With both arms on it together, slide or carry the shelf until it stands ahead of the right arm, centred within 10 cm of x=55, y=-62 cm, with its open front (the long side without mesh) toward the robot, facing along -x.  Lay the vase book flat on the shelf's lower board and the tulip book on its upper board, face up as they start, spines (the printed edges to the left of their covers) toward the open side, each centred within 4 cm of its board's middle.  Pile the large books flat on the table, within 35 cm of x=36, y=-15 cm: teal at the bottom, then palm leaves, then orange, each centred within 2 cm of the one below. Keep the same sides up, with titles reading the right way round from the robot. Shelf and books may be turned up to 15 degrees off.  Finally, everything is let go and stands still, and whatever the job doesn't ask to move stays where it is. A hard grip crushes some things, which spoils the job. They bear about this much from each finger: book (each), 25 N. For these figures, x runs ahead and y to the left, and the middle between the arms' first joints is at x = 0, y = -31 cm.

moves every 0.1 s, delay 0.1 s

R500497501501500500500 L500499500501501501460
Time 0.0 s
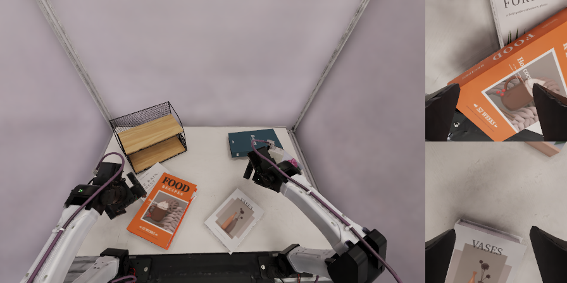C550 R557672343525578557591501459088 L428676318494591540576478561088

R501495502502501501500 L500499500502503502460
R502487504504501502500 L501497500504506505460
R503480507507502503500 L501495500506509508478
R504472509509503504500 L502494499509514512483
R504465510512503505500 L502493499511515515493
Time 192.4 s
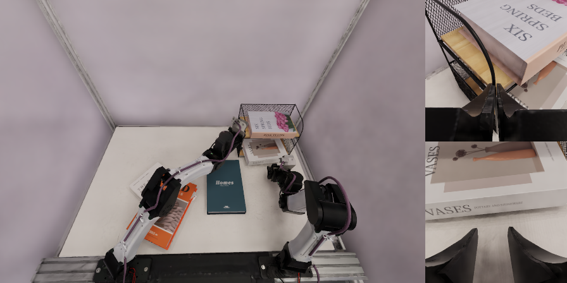C550 R583699377492521597600502508035 L546662401563505577578499437004

R497510506500503497500
R500509505500503497500
R501506505501503497500
R502502506502502497500
R501502506502502497500
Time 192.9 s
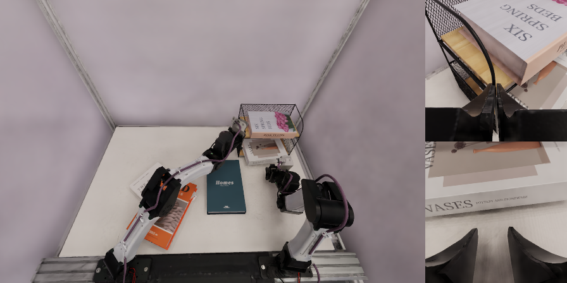C550 R582700377493523597600502506035 L546662401563505577578499437004

R501502505502501497500
R501502505502501497500
R500501505501501497500
R501499505501501497500
R501496505502500497500
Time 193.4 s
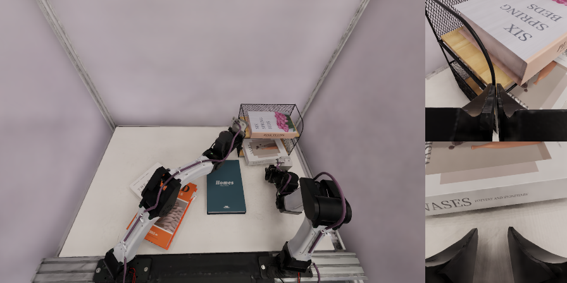C550 R582702377494523597600502505035 L546662401563505577578499437004

R502496504502500498500
R502497503
R501498502
hold
hold
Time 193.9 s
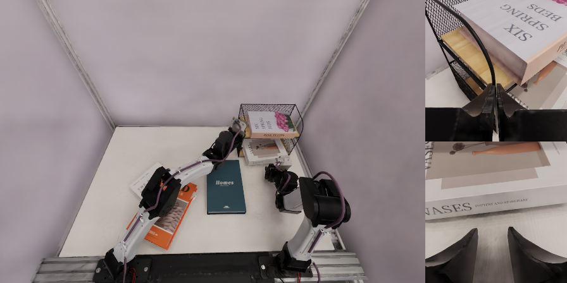C550 R582701379495521598600499505035 L546662401563505577578499437004

hold
R501502499
R500502499
R500502499
R500502499
R500502499
R500502499
R499501499
R499501502
R499501505
R500501513
R500501519
R500502521
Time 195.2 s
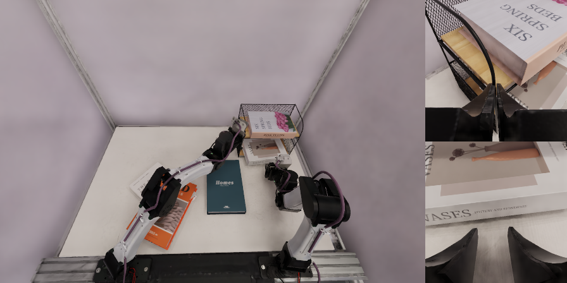C550 R583700382495520598600499505035 L546662401563505577578499437004

R499503520
R498504518
R497504517
R497504517
R497504517
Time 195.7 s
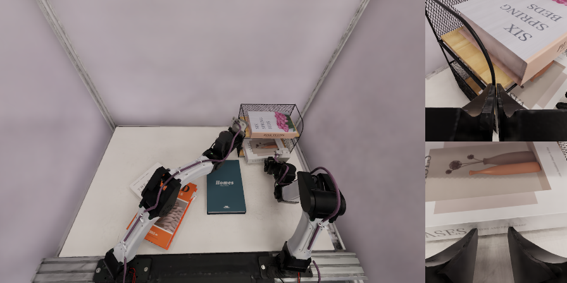C550 R583700390494520598600499506035 L546662401563505577578499437004

R497504517
R497504515
R497504511
R497504509
R498503508
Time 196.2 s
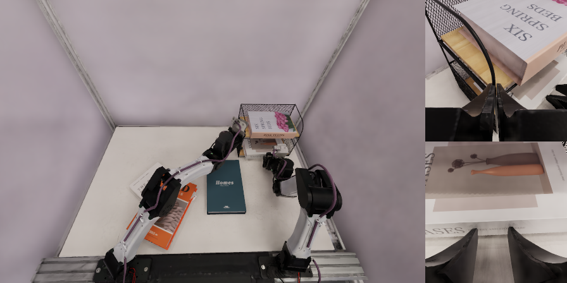C550 R582700395494520598600499506035 L546662401563505577578499437004

R497503510
R497503509
R497503508
R497503507
R497503505
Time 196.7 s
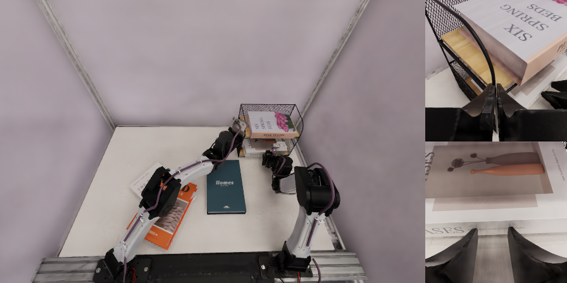C550 R582700398494521598600499506035 L546662401563505577578499437004

R497502503
R497502501
R497502501
R497502501
R497502501
R497502501
R498501501
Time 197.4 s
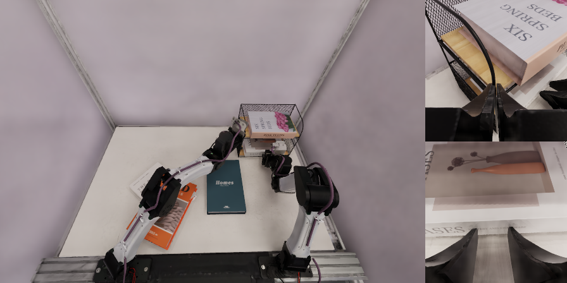C550 R581700399495521598600499506035 L546662401563505577578499437004

R500501500
hold
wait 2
R500500498 L500500500500500500533
R500500497 L500500501500500500533
R501499492 L500500500500500500528
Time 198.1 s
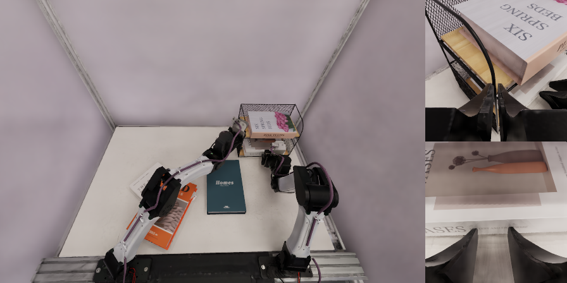C550 R581701399495522597600499506035 L545662401563505577577501437034

R501499488
R500498484 L500498499
R500497480 L499498498
R501490478 L494498492
R501481478504500500500 L489498486
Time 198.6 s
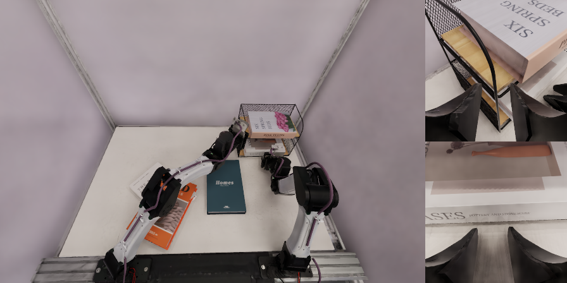C550 R581705395495526596600500506035 L545663401563506577577502437036

R502478484505500500500 L489498487
R501478487505500500500 L487481485501499495500
R501482488505500500500 L488457487505499491500
R501485486504500500500 L487450485506499490500
R501485486504500500500 L488449487506499490500
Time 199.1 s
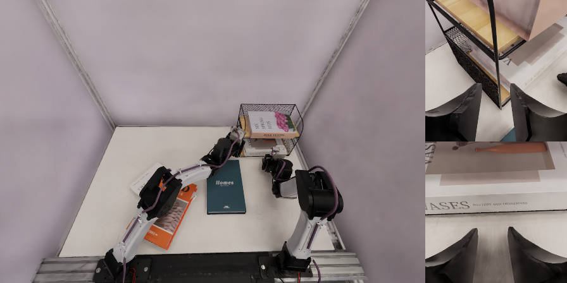C550 R581702391495525597600499506035 L541674397562514577577502437036

R501484489504500500500 L489455488506499491500
R501484491504500500500 L492462490505499492500
R502485491504500500500 L492467490504499493500
R502487489503500500500 L492468490503499493500
R502488488 L491467488503499493500
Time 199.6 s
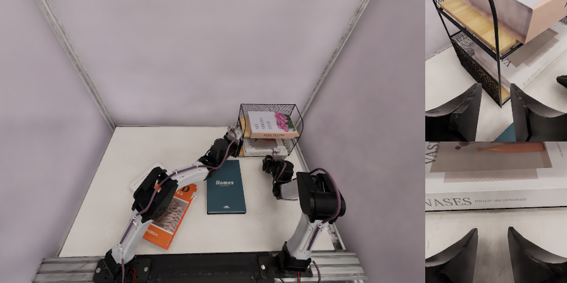C550 R581700389495524597600499506035 L539672395563512577577502437036

R502488489503500500500 L492464490504499493500
R502489491503499500500 L494463492504499492500
R502491492 L496463494504499492500
R502491493 L497467494504499493500
R501491493 L496468494504499493500
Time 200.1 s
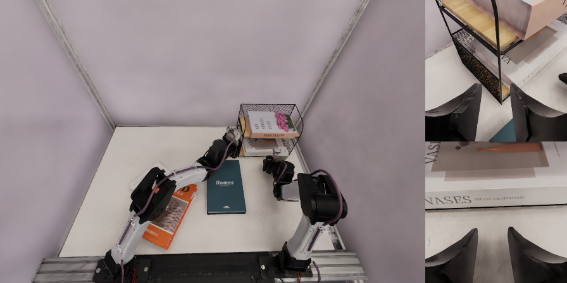C550 R581699388495524597600499505035 L538670393563511577577502437036

R501491493 L496469494504499493500
R501491494 L497469495503499494500
R500492498 L500474496503500494500
R499496500 L501485497501500496500
hold
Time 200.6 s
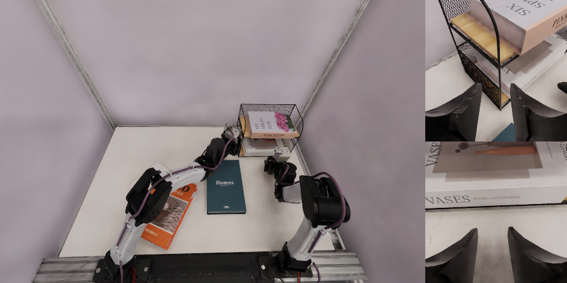C550 R582697387495522598600499505035 L537660392563503578578500437036

L501510500
R500502499 L500512501498500502500
R500503499 L500512501498500503500
R500503499 L500512501498500503500
R500502500 L500512501498500503500
L500511501
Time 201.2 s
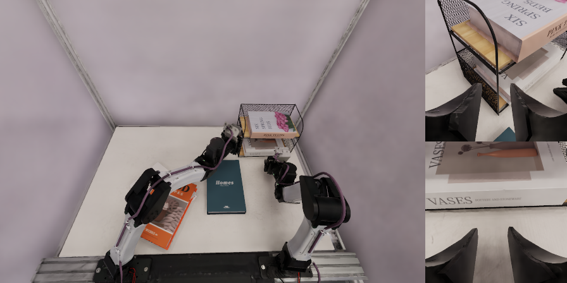C550 R581697386494521598600499506035 L537659392563503578578499437036

L500511501
L500509501
L500508501
L500507501
L501506501
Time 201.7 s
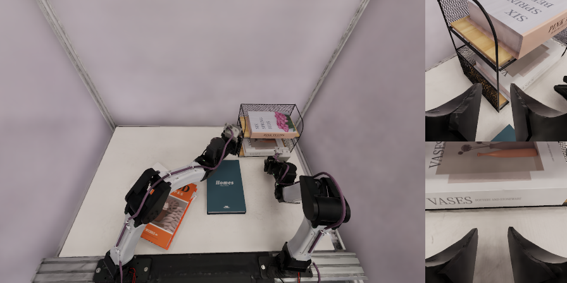C550 R581697386494521598600499506035 L537661392563504578578500437036

L501505501
L501505501
L500504501
hold
hold
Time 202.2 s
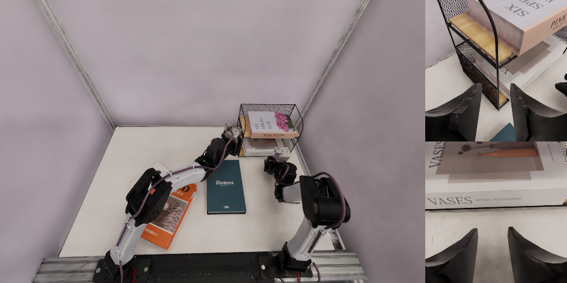C550 R581697386494521598600499506035 L537663392562506578578500437036

L500498500
L500498500
L500498500
L500498500
hold
L500498500
L500498500
L500498500
R497498500500500501492 L495497500
R494494500500500502492 L489496500
R481491500500500506494 L475492498
R468488499499499510500 L463485496
R468485500500499510500 L464472498503500497500
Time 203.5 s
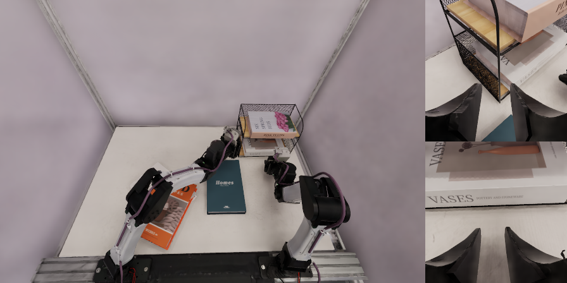C550 R578698386493523597600502507028 L533671390562513577578500438036

R465481498502500511500 L461452500505497494500
R467482497502502513500 L461444498505495493500
R462484495501502515500 L457451493503494495500
R456486491500501516500 L452457494500491496500
R458487489500502517500 L449464497498489497500
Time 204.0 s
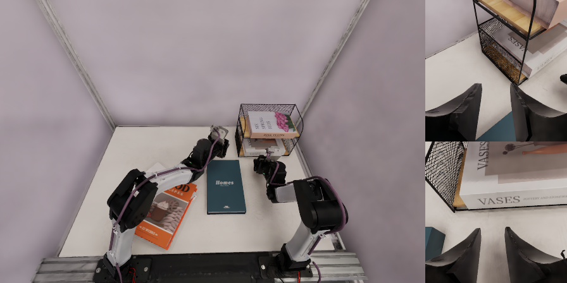C550 R561694385485522596598516512028 L518662389558511581581500442036

R460489487499502517500 L447471497496487499500
R461491485498503517500 L446477496495486499500
R462491483498503517500 L445480496494486499500
R462491482498503517500 L444480495494486499500
R463490481498503518500 L444480496494486499500
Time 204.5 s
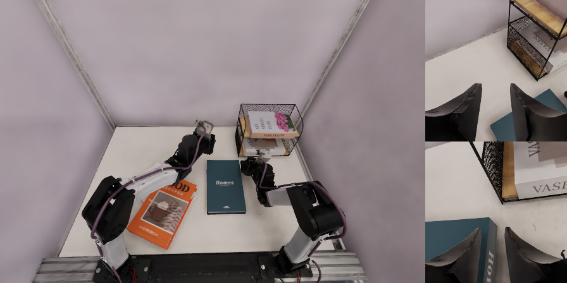C550 R544692379479522595594533513028 L501655388546516588589500454036

R464491481498503518500 L444480495494487499500
R464491480498503518500 L445481494494487499500
R478492485499503514500 L460487494495490499500
R478491484499503514500 L460489493494490499500
R478490482499503515500 L459490493494490499500
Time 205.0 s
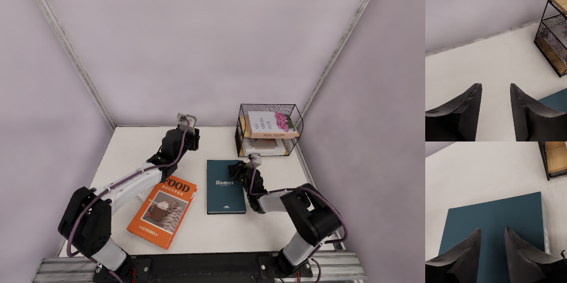C550 R529692372473523594587548513028 L484650387534520592594499466036

R470487478499503517500 L450489492493489499500
R475487482500502513500 L458488493496490499500
R478487482500503514500 L458486492496490499500
R480488481499504515500 L459488491496491499500
R474488476498503517500 L452489491494490499500
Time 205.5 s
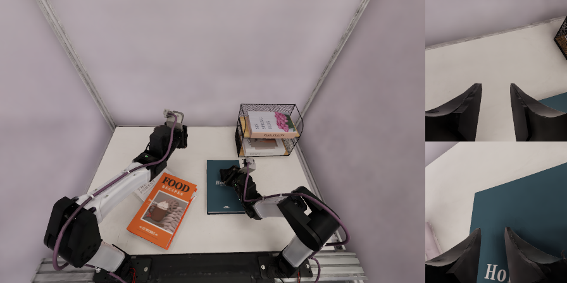C550 R519691365470522593579560511028 L471647385524526594597499475036

R479488481499502514500 L460489493496491499500
R480487480499502515500 L461487491496491498500
R483488479498503516500 L463486491496491499500
R477488473498503518500 L455484491495490499500
R480487478499502515500 L462481493497491498500
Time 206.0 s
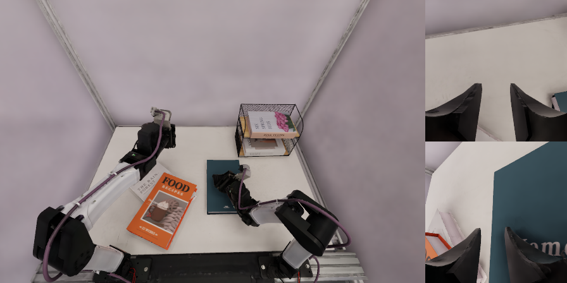C550 R508691355464522590569572510028 L455647384513533593599500486036

R483485478499503516500 L462475493498491498500
R485485478499504517500 L463470492499491497500
R481485472498503518500 L456468492499489498500
R484486478499502515500 L465471493500491497500
R487486478498503516500 L465471492500491498500
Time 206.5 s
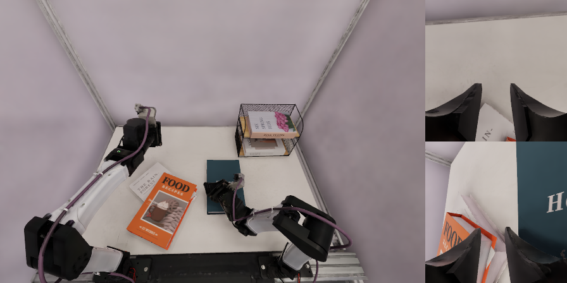C550 R498690344458521588557582508028 L440644382501539592600501499036

R490486477497504517500 L464473491499491498500
R486487470496503519500 L456473491498488499500
R489487476498502515500 L464474492500490498500
R491486478497503516500 L465474491500491499500
R493487478497503516500 L464476490499491499500
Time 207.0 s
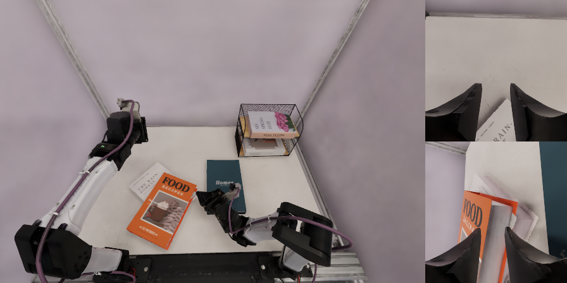C550 R491688334453519586544589504028 L427641381491543590600502509036

R490488471496503518500 L455473490498489500500
R487489463495501520500 L452471491500492499500
R490489466494502520500 L459475492500496499500
R494491471494503518500 L468483493
R499493481495504514500 L482487494
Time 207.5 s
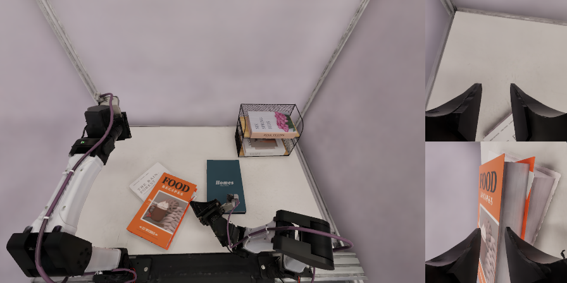C550 R485686320447516583527596498028 L409635378480545587598502521036

R501496486496504512500 L491486496501503500500
R503498488496504510500 L496487497502503500500
R502501488496503509500 L496487498502503500500
R502503488496502507500 L495486498503502500500
R503503490497502505500 L495485498503502499500
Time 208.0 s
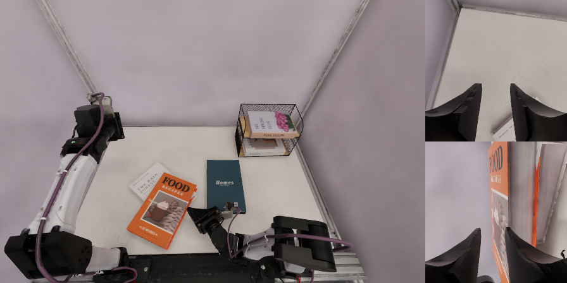C550 R483684314445514582514599493028 L406635377481546587598503520036

R504504492498503504500 L496485498503501499500
R503505493498503504500 L498485498503501499500
R503507494498502503500 L499485499503501500500
R503508495498502503500 L500485499503501500500
R504505497499502502500 L500485499503501500500
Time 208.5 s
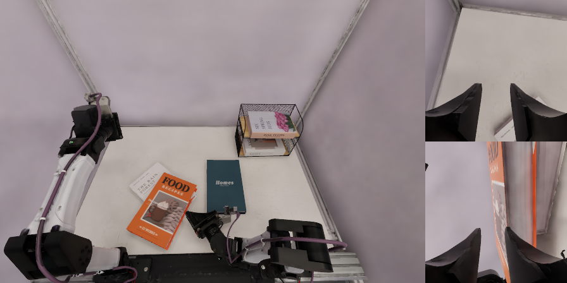C550 R482685311444513582510599491028 L405635377482546587598502519036

R504503498 L500486499503501500500
R505502499 L500491499
R505502500 L500496498
R505503500 L500498498
R505503500 L500499498
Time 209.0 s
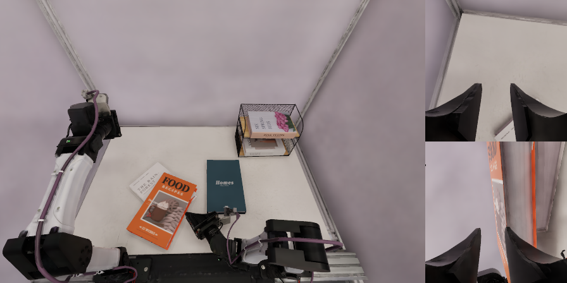C550 R482685311444513582508599490028 L405632377483544588598502518036

R505503500 L500498499
R504503500 L500497499
R502502500 L500497499
L500497499
L500498499
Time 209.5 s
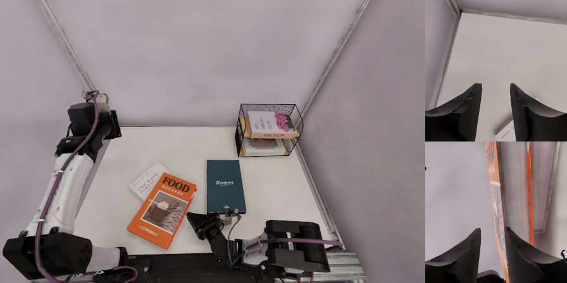C550 R483686311446513583509599490028 L405632377483544588598502518036

L500498499
hold
hold
hold
hold
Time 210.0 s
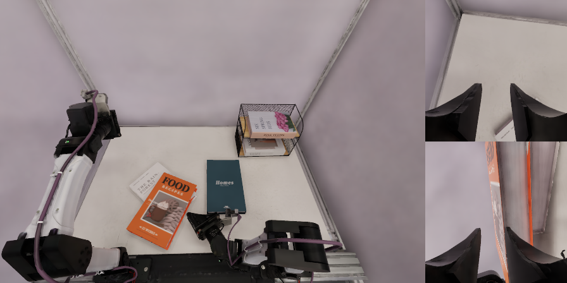C550 R483686311446513583509599490028 L405631377483544588598502518036

R498502501
R497504501
R494509504500501500500
R491511506500502501500
R491506505
R487498508500502504500
R484489509501502506500
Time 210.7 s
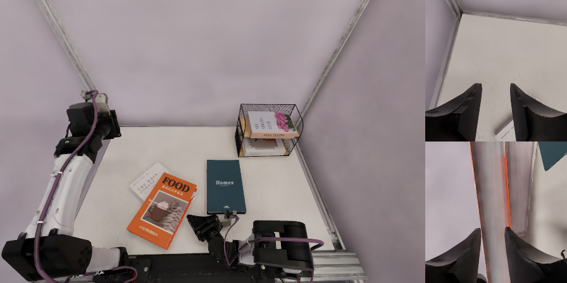C550 R482693311447517583514598489028 L405631377483544588598502518036

R483488509501502506500
R485491508501501504500
R487492508500501503500
R487491509500501503500
R487492509500501503500
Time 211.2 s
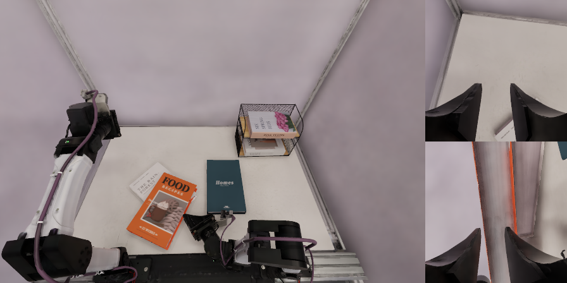C550 R478691312446514583509599489028 L405631377483544588598502518036

R488495509
R490498507
R491497506
R492497505
R493497505
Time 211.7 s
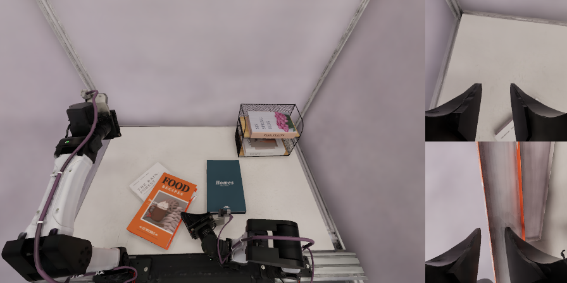C550 R476691313447513584508599489028 L405631377483544588598502518036

R494497505
R494497505
R494497505
R494497504
R496499501
R498501499
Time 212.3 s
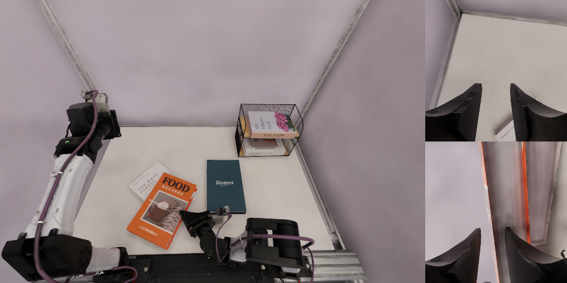C550 R475690314448513584508599489028 L405631377483544588598502518036

hold
hold
hold
hold
R500500500501500500493
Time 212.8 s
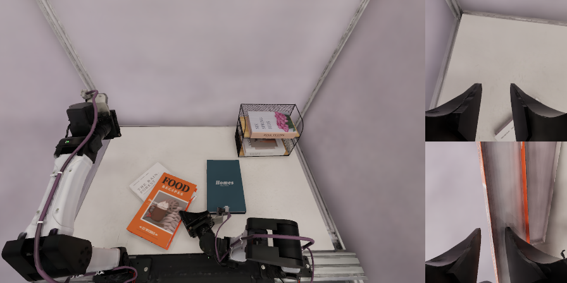C550 R475690314447514584508599489028 L405631377483544588598502518036

R500500500501500500493
R500499500501501500486
R500498500501500500487
R500496500501500501488
R500497501501501501493
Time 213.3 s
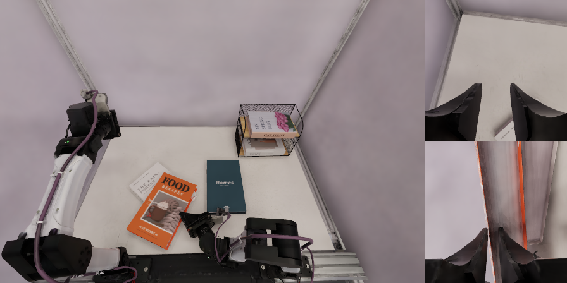C550 R475691314447514584509599489009 L405631377483544588598502518036

R500497500
R500497500
R500497501
R501497502
R501497502
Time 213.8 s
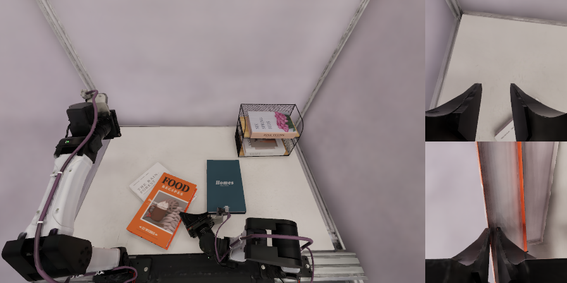C550 R475691314447514584509599489007 L405631377483544588598502518036

R501497501
R500496501
R500495501
R499488502503500503500
R498480504505500504500
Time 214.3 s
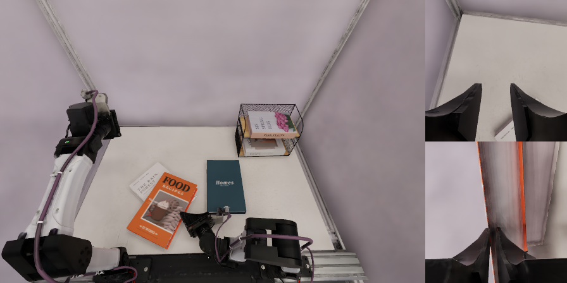C550 R475691314448513584509599490007 L405631377483544588598502518036

R499470502508500506500
R500465499510500507500
R501465499509500507500
R502469498507500507500
R502477499505500505500
